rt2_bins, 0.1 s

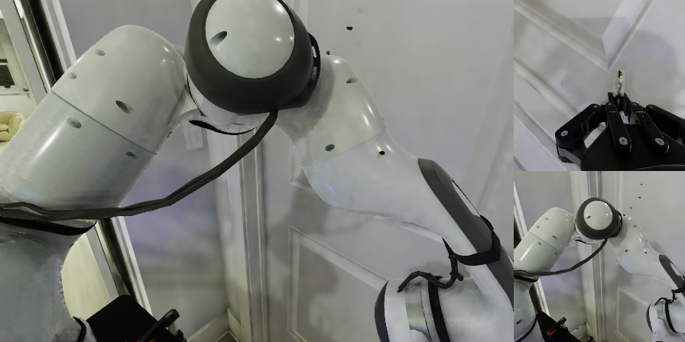R 514 -468 244, 89 -21 -41, 46 42 78, 19. Camera 9 -319 738, 75 53 -40, 57 -82 -3

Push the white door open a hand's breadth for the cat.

0 140 124 128 127 128 128 254
